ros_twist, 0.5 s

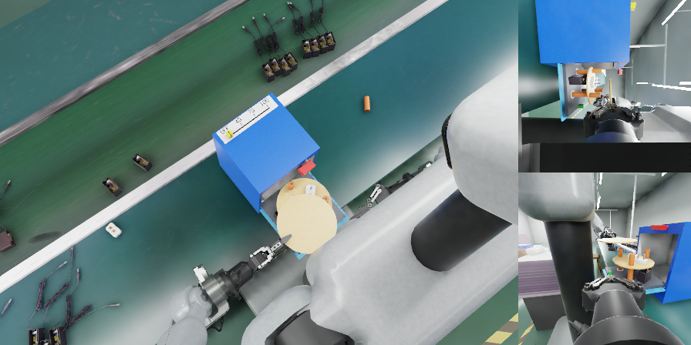R 101 -86 125, 12 96 -24, 99 -13 0, 0. L 153 96 212, 3 -100 -2, 1 -2 100, 4. Camera 89 247 1242, 22 -18 -96, -58 -81 1

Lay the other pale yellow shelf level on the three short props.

right_twist: {linear: {x: 0.000, y: 0.000, z: 0.000}, angular: {x: 0.00, y: 0.00, z: 0.00}}
right_gripper: {position: 0.000}
left_twist: {linear: {x: 0.061, y: -0.057, z: -0.016}, angular: {x: 0.00, y: 0.00, z: 0.00}}
left_gripper: {position: 0.000}
